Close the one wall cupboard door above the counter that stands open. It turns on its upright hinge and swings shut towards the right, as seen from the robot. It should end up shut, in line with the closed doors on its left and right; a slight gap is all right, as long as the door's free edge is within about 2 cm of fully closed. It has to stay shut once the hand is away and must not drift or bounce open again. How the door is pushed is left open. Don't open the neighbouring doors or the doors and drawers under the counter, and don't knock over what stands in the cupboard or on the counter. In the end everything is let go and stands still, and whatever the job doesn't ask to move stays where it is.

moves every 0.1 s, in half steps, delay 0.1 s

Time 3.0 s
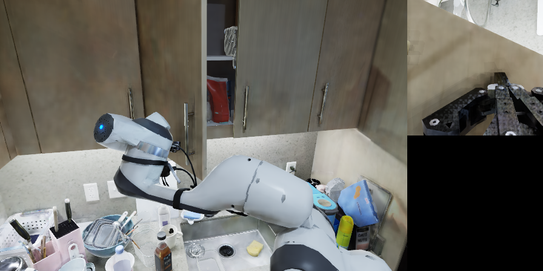C519 R473578450535548580406514532000e548583338

R591510556505482504500
R597514558505480504500
R594518559503478503500
R589520560503476503500
R580522562501476503500
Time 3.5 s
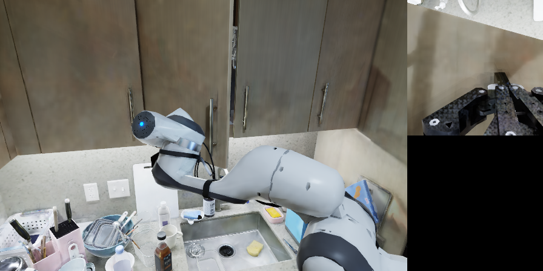C519 R485576465523545586403508522000e561576336

R571522562501474503500
R559522564502474501500
R551520567502474501500
R543518570501474503500
R537516574501474503500
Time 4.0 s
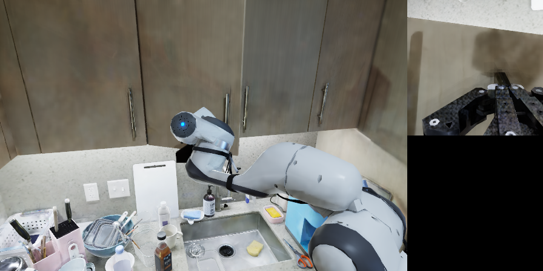C519 R496577480509542590400505508000e569573336

R527514578501474503500
R518514582501474503500
R508514585501476503500
R502510584503476503500
R497506566502482501500
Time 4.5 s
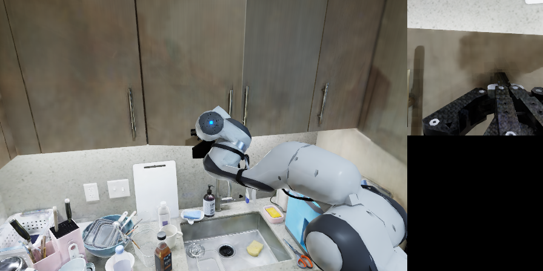C519 R501579494495540591400501494000e571575341

R492502562502484501500
R489500554502486501500
R488498552504486502500
R490500542503490499500
R491500540503490499500
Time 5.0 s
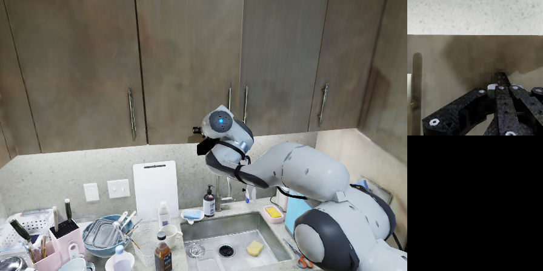C519 R501579503488539591401500487000e570578348

R491500535502490501500
R490500533502490501500
R492502532502490501500
R493502530502492501500
R493502530502492501500
